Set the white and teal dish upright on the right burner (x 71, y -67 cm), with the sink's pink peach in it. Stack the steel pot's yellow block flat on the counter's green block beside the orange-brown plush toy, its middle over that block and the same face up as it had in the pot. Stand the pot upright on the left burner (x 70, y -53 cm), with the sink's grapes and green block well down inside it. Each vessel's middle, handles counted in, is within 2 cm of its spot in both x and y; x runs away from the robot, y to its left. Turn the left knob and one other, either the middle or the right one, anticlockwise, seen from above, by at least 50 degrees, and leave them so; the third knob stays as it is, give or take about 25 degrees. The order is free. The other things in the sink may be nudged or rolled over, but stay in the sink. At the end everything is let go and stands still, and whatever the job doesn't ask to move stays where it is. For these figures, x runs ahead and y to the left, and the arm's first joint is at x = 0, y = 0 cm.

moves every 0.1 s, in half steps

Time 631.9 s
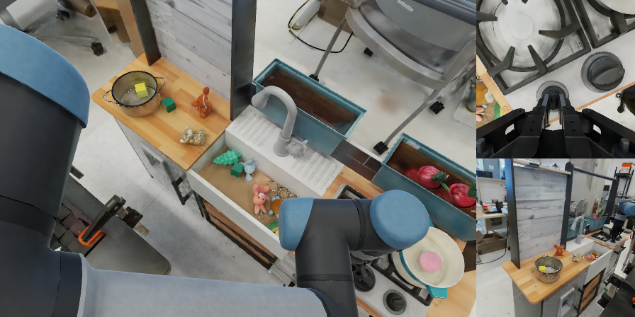C564 R554678280500600500540500409012

R500500500500432500500
R500500500500450500500
R500500500500478500500
R500500500500490500500
hold
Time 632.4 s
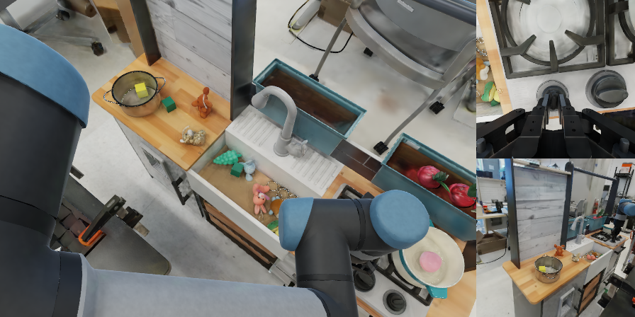C564 R554678280500600500569500428012

hold
R500500500500500500528
R500500500500500500528
R500486500500500500528
R500472500500500500516
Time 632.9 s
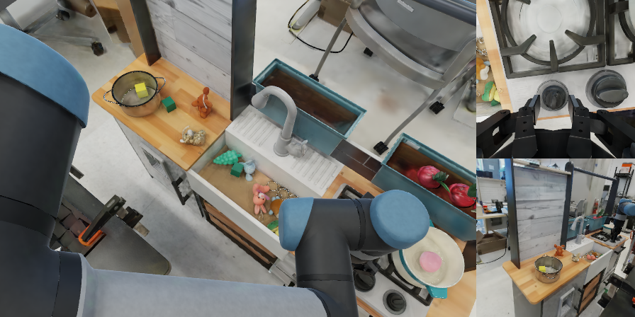C564 R554678280500600500569500428037

R488452511500506500500
R478442522502510499500
R448450547504524500500
R426466564506534499500
R406476582508546498500
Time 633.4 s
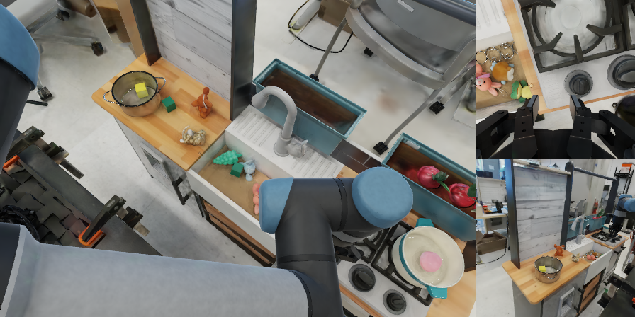C564 R544670288499600503557503418040

R402476587508548498500
R399474591511548499500
R399476591510548501500
R399476591510548501500
R399476591510548501500
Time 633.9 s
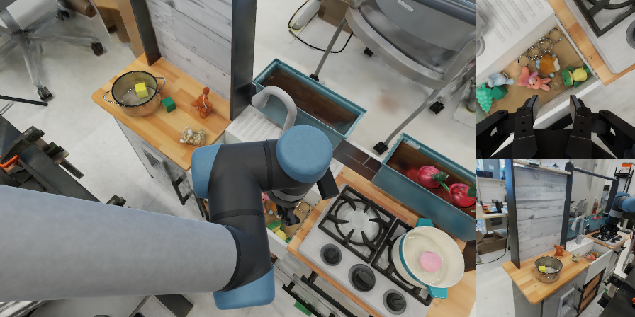C564 R520667308500600510523510403040

R399476591510548501500
R399476591511548503500
R399478591509548504500
R398478589512546505500
R398478589510546506500
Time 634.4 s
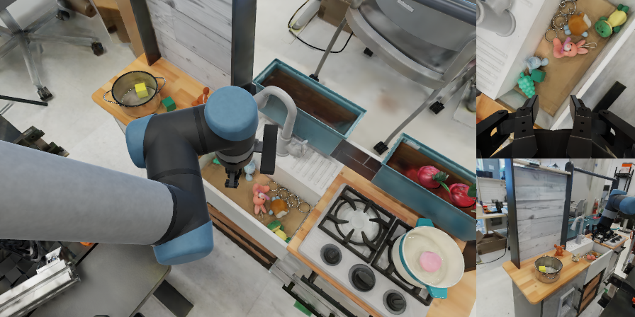C564 R499665326501599516489516402040

R398478589512548505500
R398478592510548506500
R398480592511548508500
R398478592512546509500
R398480592512546509500
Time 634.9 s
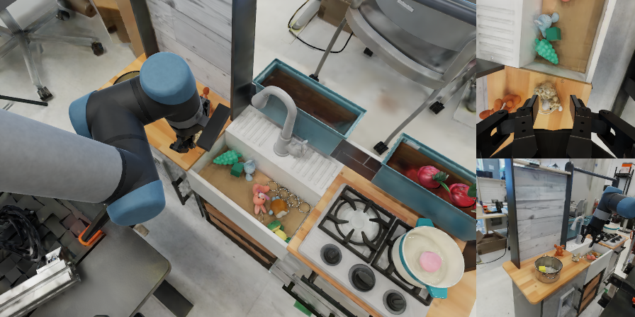C564 R475662346502597523453522414040

R398478592512546509500
R398480592510546510500
R397480590510546510500
R397480590511546512500
R397480590511546512500
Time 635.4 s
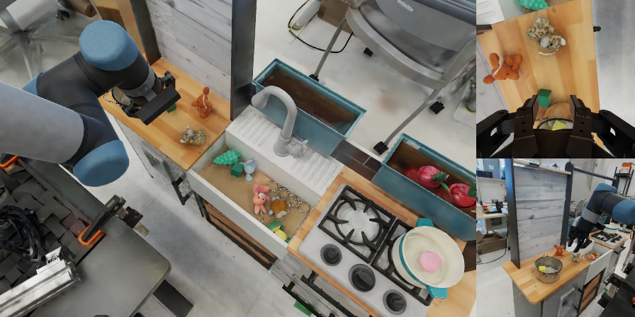C564 R451660366503595530425522438040

R398480592512546514500
R404480586511542512500
R411482579511540512500
R434488555508528509500
R457492538506520506500
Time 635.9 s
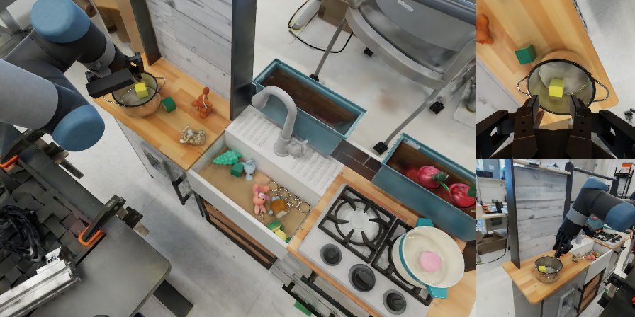C564 R429656385504593536407517468040

R484494516504508503500
R493496508
hold
hold
hold
R503512505
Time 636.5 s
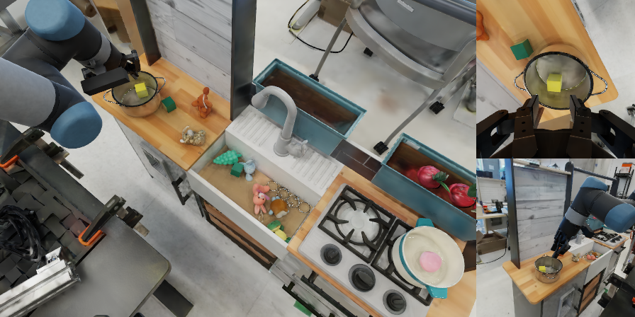C564 R428656386505593537406517470040

R504526511497502499500
R505562525495504498500
R504586537495504498500
R505594538
R505580534
